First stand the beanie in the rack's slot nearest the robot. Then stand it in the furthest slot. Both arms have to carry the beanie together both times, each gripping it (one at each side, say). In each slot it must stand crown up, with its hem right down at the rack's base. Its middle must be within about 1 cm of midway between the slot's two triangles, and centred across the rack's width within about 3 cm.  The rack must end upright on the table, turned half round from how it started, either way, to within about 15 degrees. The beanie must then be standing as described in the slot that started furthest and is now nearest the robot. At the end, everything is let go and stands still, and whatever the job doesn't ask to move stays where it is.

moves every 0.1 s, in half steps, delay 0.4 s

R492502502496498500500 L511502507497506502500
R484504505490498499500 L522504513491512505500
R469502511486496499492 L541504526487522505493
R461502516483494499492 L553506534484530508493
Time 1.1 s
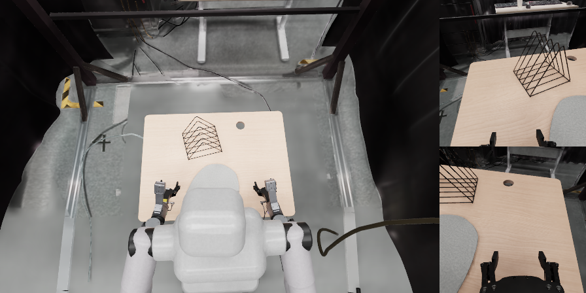C570 R553817319488558581598496518070e570746193 L439815317508556582599504489070e424746190

R457500521483492499490 L555504542483532510490
R455498522481494500494 L555502542483532510494
R455498522480494498492 L558500542484532508492
R456496524483494499494 L556502543484532508494
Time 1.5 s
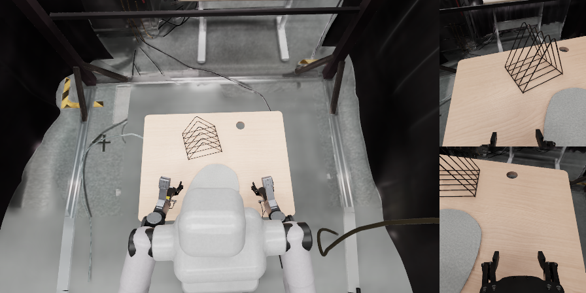C570 R549820319487567573598498520064e570750196 L446818320516565574597506474065e420751196

R457498526483494499492 L553504543485532509491
R458500523483494499494 L552504544485532509494
R456500524483492499492 L553506543483534510492
R458502523481494500494 L553504545483534510494
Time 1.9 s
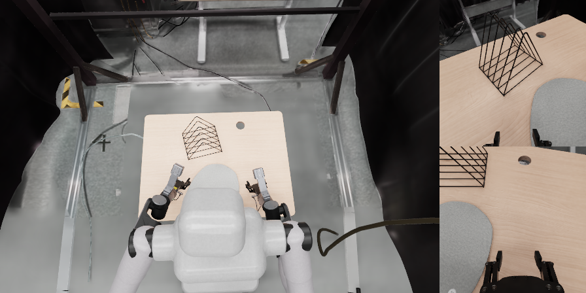C570 R542821321485577562597499524055e570758203 L456819326526575561589506455056e413759210

R456504524487494501491 L553504545484532512491
R472498519490496499494 L528500532492518507494
R472502512483496499500e631506625 L530500531492518507500
R469508511476494496494e648500665 L541512526484526508494
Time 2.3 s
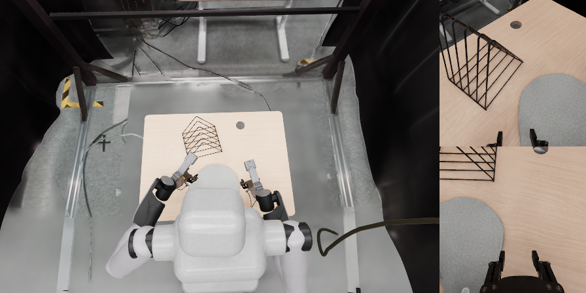C570 R533823324484587547596502529045e568768215 L468822332534585539574502433045e406767235

R468514512469490491495e625502686 L547510539483530510495
R484518505469490488500e601494661 L526504531491518508500
R495532503469492488500e572492639 L516514523492510507500
R505540504472492489500e549490613 L513530511489508504500
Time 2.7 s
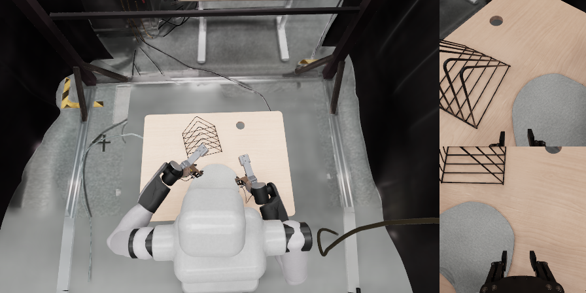C570 R525822327479587544595507530037e573772228 L476824337535590525562497422038e405767255

R507538512480494493500e529492583 L512530509489508504500
R506526517491498496500 L511524510491506505500
R499516510 L509516507493504504500
R497514502496500500500e521488532 L505514504
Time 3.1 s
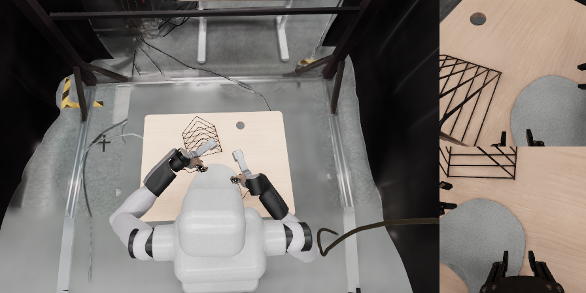C570 R521827326479594527594511533035e584773245 L481828341533593513554493416035e406764271

R497514499494500501500e531480535 L502514503497500502500
R509514507 L503514501497500502500e502494515
R504514507497500499500 L503512501497500502500e502492515
R501514502e521484527 L497514502497502502500
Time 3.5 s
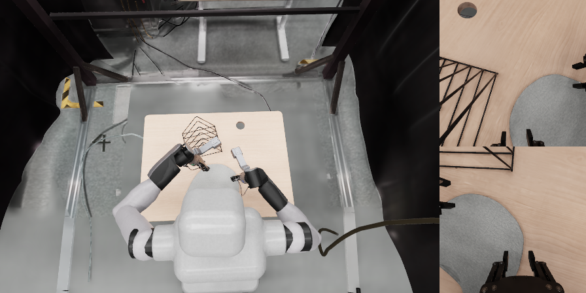C570 R520831328479595522594513532035e587771254 L482831343531595508552490415035e409763277

R500514500497500502500e528478532 L499514503
R507508503 L501508502498500501500
R505504504
Re506494510
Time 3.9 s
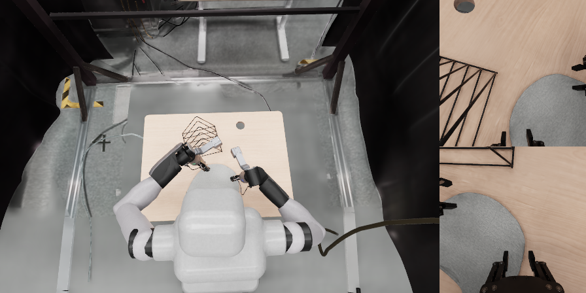C570 R521834328479596519594514532035e590769259 L482834343530595505552489415035e409763279

Re505494509
hold
hold
hold
